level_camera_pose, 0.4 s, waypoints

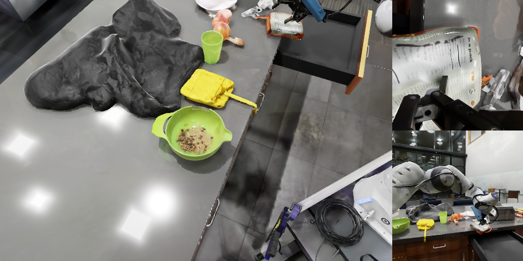R 360 695 1014, -62 76 19, -73 -65 21, 84. Camera 763, -1 86 52, 100 1 0
R590674503438576519427435521084

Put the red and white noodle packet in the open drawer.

R606666501424562520440422516084
